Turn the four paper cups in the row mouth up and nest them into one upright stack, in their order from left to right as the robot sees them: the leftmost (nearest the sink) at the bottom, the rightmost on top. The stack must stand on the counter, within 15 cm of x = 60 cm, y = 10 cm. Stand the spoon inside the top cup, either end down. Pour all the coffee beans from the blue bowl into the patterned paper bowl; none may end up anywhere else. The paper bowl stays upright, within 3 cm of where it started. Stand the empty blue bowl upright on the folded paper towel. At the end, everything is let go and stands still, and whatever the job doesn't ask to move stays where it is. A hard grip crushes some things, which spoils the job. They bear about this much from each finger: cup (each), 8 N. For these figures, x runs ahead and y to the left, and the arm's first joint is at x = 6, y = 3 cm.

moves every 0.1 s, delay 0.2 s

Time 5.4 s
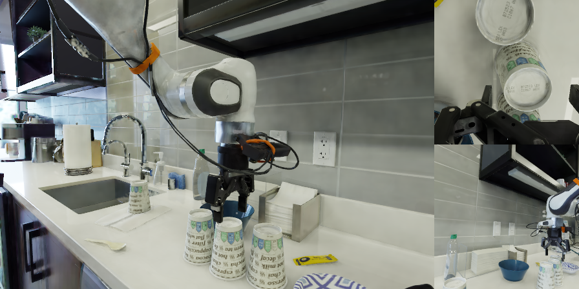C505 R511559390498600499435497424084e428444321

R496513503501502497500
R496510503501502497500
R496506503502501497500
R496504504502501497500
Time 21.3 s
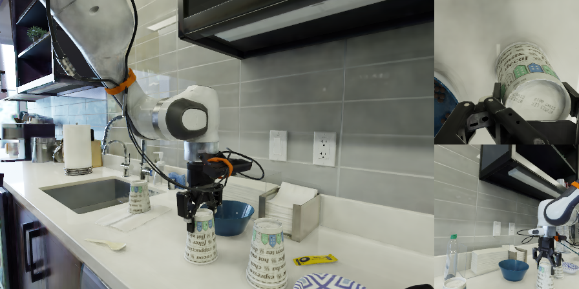C505 R493570406501600499433500425065e427445326

R498507498
R498507498
R498507498
R498507498
R498506498
R498506498
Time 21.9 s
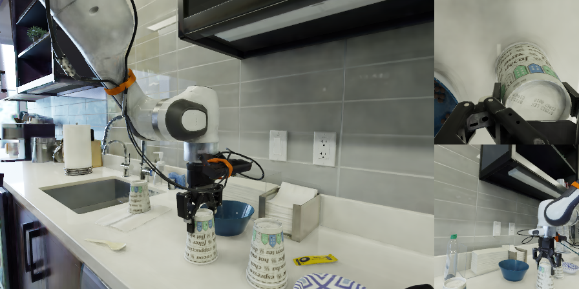C505 R493570406501600500433500425065e427445326

R498506498
R498506498
R498506498
R498506498
R498505498
R498505498
R498505498
R498505498
R498505498
R498484498
R498463498
R499443497
R500424496
R507414491
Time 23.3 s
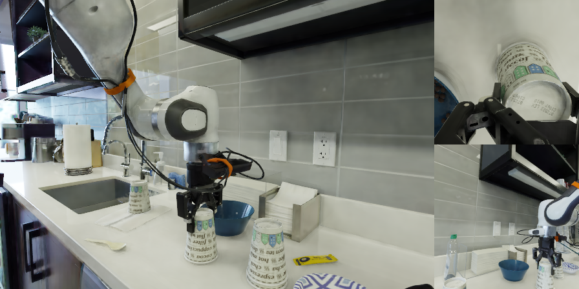C505 R493569406501600500433500425065e426445325

R513413486
R525424477
R535435470
R540454467
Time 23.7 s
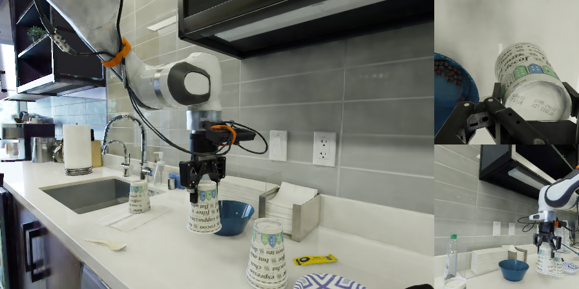C505 R497546404502600501433502426065e422443319

R541467468
R537477472499498502500
R536483474499498502500
R536487476498498503500
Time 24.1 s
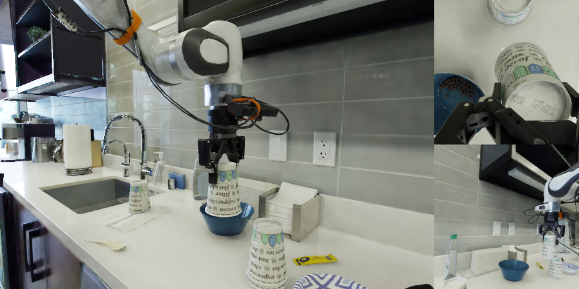C505 R508537396502600501432502426065e421443316

R534489478498498503500
R525490484499498503500
R522490488499498502500
R517489490499498503500
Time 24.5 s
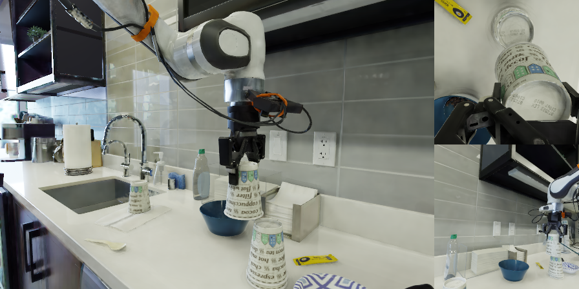C505 R521536388502600500432502426065e425443317

R516488491500498503500
R514487491500498503500
R512488492500498503500
R509488494500498503500
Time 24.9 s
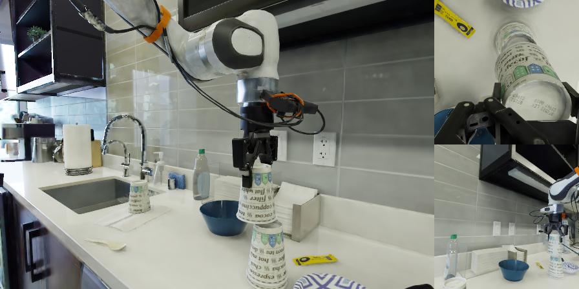C505 R526536385502600500433501426065e428444319

R507488495500498503500
R506488496501498503500
R506488496501498503500
R505488496501499503500
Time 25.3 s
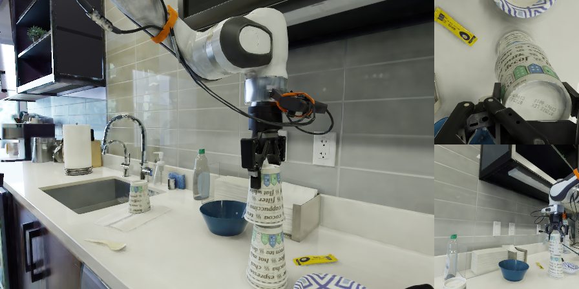C505 R530536383503600499433501426065e429444320

R502488498501499503500
R500488499501499503500
R498488501501498503500
R497488501501498503500
